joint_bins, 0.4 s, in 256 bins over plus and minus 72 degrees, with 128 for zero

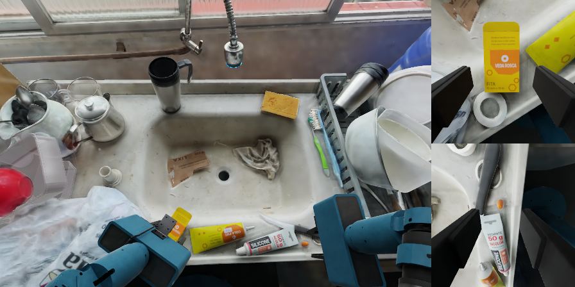R joints 131 -85 46 108 41 -130 -27, 362 -284 73, 0 0 -100, -100 0 0, 40. L joints -18 101 53 -112 -52 35 -112, 393 40 51, 29 -19 -94, -55 -83 0, 61. Camera 342 -40 615, 44 -5 -89, -4 -100 4

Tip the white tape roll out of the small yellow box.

128 128 128 128 128 128 128 143 135 125 125 130 128 134 133 216
